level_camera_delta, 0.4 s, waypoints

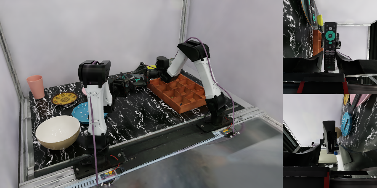R -40 549 1106, -97 0 -25, 0 100 0, 66. L -77 549 1045, 28 0 96, -1 -100 0, 44. Camera 705, 0 51 86, 100 0 0

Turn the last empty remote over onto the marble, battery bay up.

R479499488501500500501 L500500500500500500484
